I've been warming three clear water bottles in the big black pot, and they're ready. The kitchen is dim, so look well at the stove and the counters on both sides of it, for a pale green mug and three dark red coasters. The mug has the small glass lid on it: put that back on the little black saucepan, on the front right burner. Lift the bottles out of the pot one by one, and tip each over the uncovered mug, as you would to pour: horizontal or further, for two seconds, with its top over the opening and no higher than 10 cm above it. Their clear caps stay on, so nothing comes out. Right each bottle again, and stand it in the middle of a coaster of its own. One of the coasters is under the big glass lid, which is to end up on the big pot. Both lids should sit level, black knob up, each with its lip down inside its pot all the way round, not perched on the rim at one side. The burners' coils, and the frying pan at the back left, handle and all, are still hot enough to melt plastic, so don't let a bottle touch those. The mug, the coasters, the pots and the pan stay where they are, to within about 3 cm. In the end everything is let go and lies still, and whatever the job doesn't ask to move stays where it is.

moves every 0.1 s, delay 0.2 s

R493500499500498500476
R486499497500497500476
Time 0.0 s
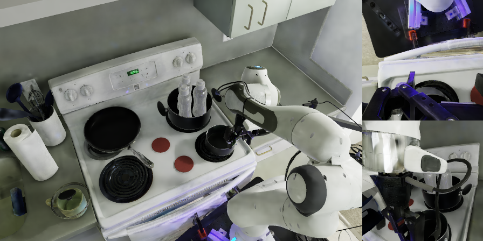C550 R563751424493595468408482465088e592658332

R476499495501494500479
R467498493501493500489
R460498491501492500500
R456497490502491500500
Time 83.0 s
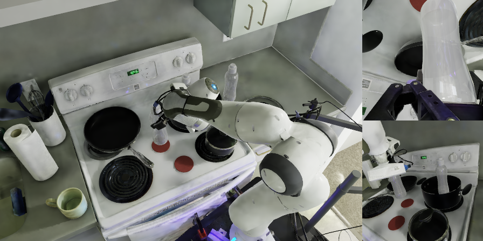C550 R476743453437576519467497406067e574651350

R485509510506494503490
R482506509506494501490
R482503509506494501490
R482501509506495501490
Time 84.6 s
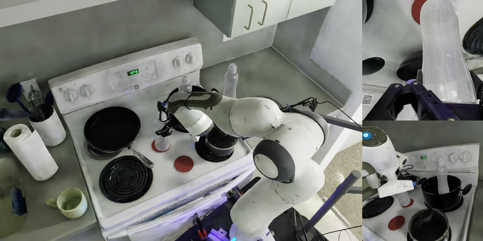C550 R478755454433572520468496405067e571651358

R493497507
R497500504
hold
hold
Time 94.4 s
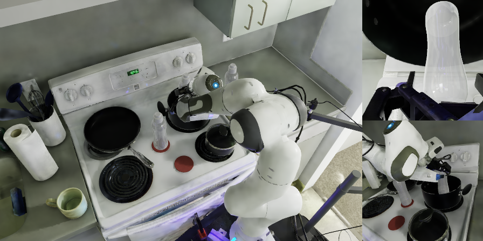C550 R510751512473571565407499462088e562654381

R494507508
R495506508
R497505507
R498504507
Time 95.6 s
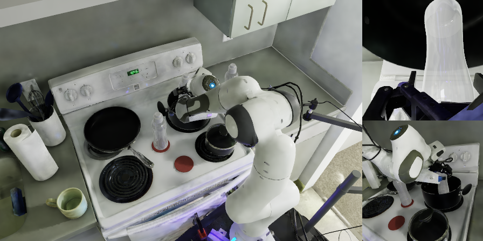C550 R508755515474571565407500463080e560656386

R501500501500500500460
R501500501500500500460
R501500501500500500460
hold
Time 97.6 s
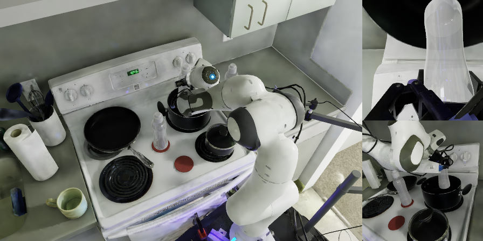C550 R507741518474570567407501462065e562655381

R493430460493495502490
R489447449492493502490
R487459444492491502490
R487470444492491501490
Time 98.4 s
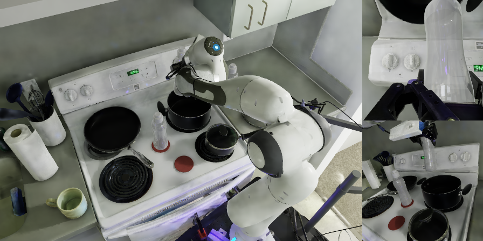C550 R502710502469576558411498455065e571651359

R487479440493487499490e518504464
R486479440493487499490
R485479441494487499490
R483478442495487499490
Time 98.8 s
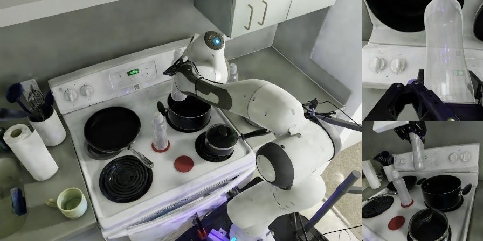C550 R499704487467581549416498446065e575651350

R481478443495486499490
R477478443496486499490
R475479444496485500490
R473479445496485500490
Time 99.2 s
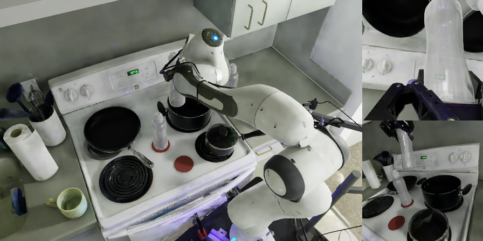C550 R495699475466583544420499440065e578652344

R470482446496485501490
R467485448496485502490
R465487449496484502490
R464490450496484502490
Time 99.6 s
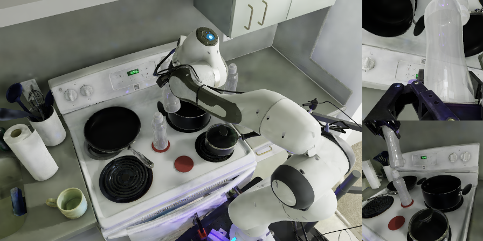C550 R488695463463584539427500431065e581653340

R463492451496484502490
R462493452496484502490
R462496453496484502490
R461497453496483502490
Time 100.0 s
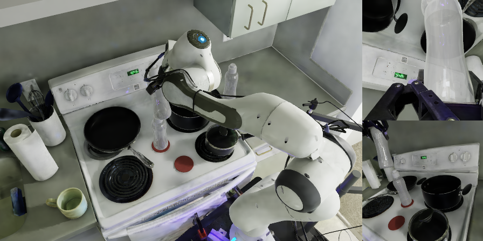C550 R478693451459585533436499423065e582653340

R461499455496483501490
R460502456495483501490
R460504456494483500490
R469502465494486500490
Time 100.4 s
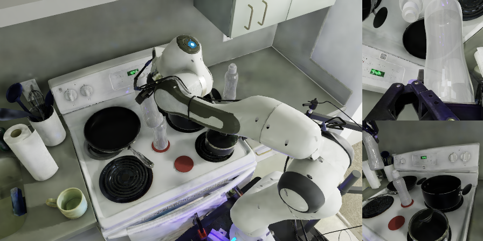C550 R467694441455585527446499416065e582653341

R470504465493486500490
R470506464492486499490
R468509459489485498490
R466512456486485496490
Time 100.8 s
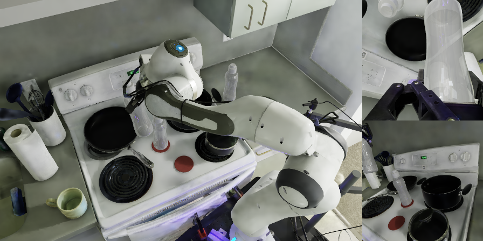C550 R459697432455587519456497410065e580652344

R467513454482486494490
R467513453479487493490
R468510451476488492490
R469508450474490492490
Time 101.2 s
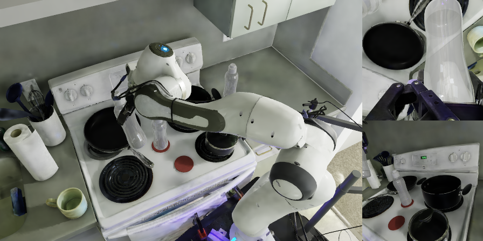C550 R450704421460592502466487407065e575651350

R471506448473491492490
R473505447472493492490
R475505445472495493490
R476506444472496493490
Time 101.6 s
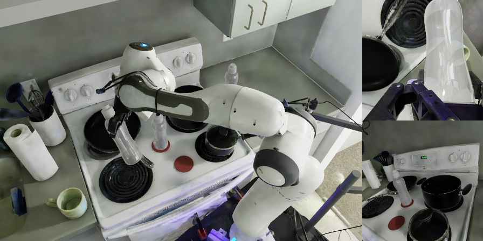C550 R444710409470593478471469410065e566651358

R478507444472496493490
R480508444472495492490
R481510445473495492490
R481511447474495491490
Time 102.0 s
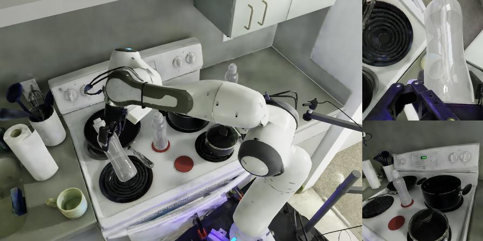C550 R439715398477588458470453417065e558652365

R481512449475494491490
R481513450475494491490
R480513452476493491490
R480513454476493491490
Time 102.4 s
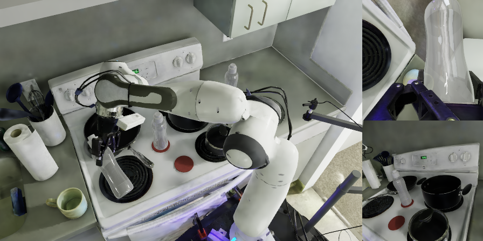C550 R436723386487578439468439428065e549655372

R479513457477493491490
R479513459478493491490
R478512461478492492490
R477511463479492492490
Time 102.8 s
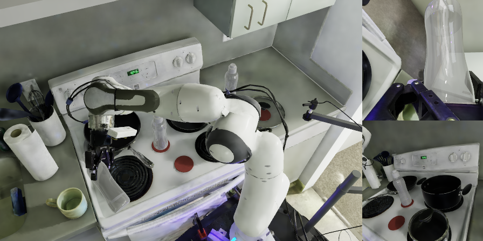C550 R431732376498566425465429439065e539661379

R475510465479492492490
R474510467480492493490
R473509469480491493490
R474506472481492494490
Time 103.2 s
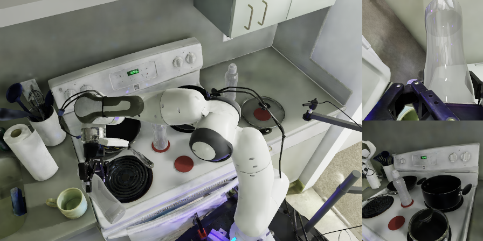C550 R427741369508553415463423449065e527670386

R478499477484493495490
R480496480486493496490
R483492483488493496490
R484490483489494496490
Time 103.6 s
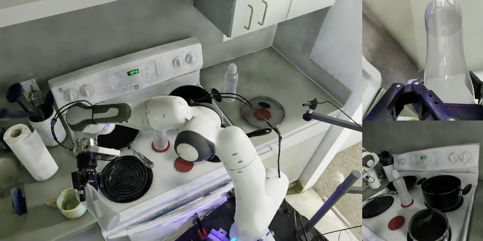C550 R421749364516540410462418457065e517682392

R485489484490494497490
R488488485492496498490
R489487485492496498490
R490487485492495497490
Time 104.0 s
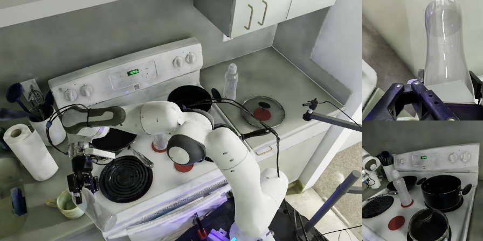C550 R418751362521534408461417461065e511691394

R491487485492494497490
R490488485492494497490
R491488485492495498490
R493487486494496498490
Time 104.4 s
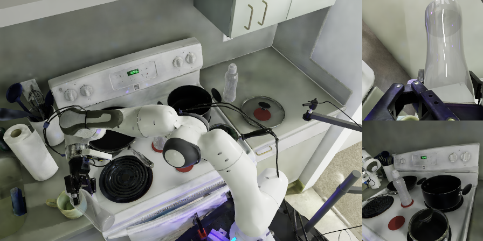C550 R415752362525529408461416463065e507698395

R495486487495497499490
R497484488496497499490
R499482487496497499490
R500482487496497499490
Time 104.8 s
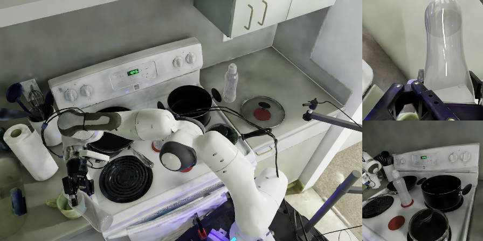C550 R414753362526527407460416464065e505703395

R499486488497498499490
R499492491
R499497496
hold
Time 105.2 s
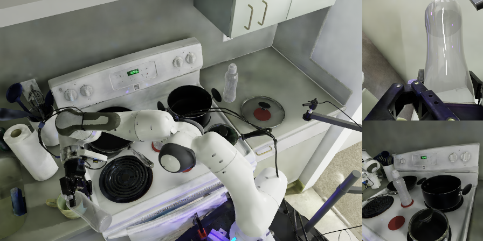C550 R414749359528525407461415465065e504704395

R501502503
R501502503
R501501502
hold
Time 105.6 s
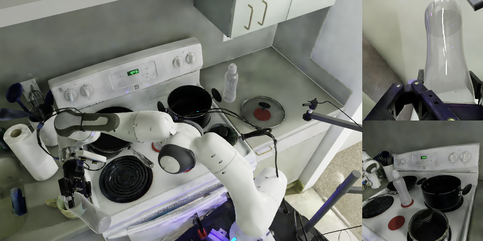C550 R413749358529524407460415466065e504704394

hold
hold
hold
hold
hold
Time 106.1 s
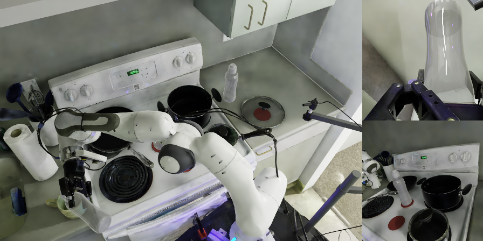C550 R413749358528524407460415466065e504704394

hold
hold
hold
hold
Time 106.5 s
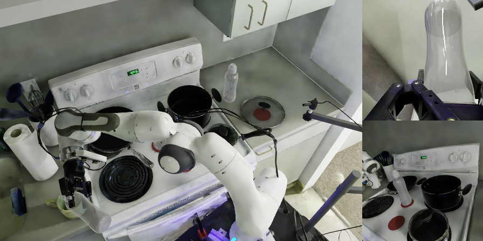C550 R413749358528524407460415466065e504704394

hold
hold
hold
hold
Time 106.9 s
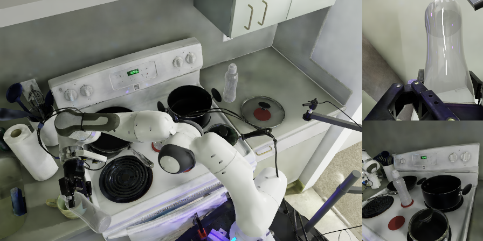C550 R413749358528524407460415466065e504704394

hold
hold
hold
hold
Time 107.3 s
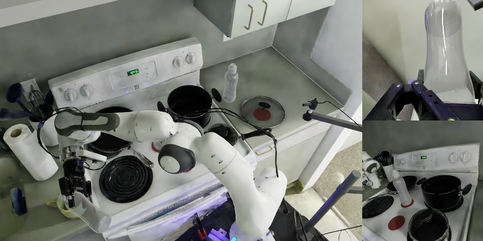C550 R413749358528524407460415466065e504704394

hold
R507498504502501503490
R513496507505501507490
R523491514509502512490
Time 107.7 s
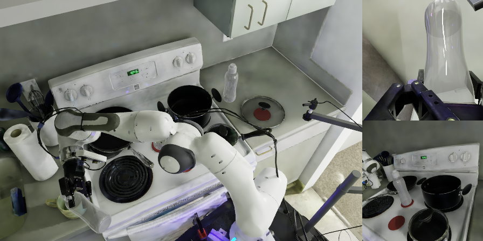C550 R414749358528524407461415466065e504703394

R531488519513503516490
R539486522517503519490
R544486522519503521490
R547488521521502522490
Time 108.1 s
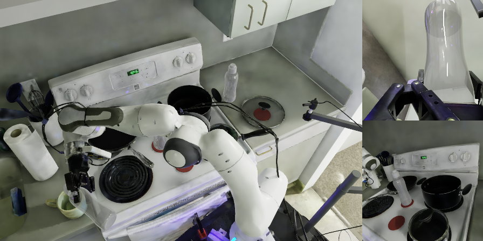C550 R418746362524531408470412463065e510692393

R548490520522502523490
R548491519522501523490
R547492520522500523490
R546492521522499523490
